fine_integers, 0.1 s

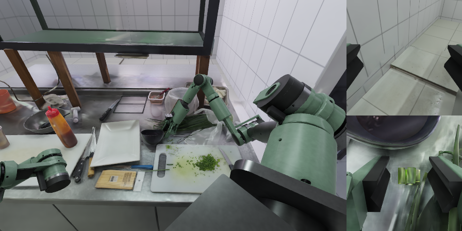R 611 -437 20, 23 46 -86, 90 -44 0, 37. L 604 341 176, 18 95 -25, 98 -19 0, 74. Base. Head -41 37. Camera 87 -37 631, 60 -52 -60, -66 -75 -1
61054,-43707,2009,-23648,-14751,-6558,3748,60443,34088,17617,-15547,-12803,-11967,7415,0,0,0,-7139,6524

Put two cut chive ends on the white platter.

61048,-43815,1891,-23637,-14781,-6574,3856,60438,34091,17589,-15570,-12791,-11948,7540,0,0,0,-7136,6525
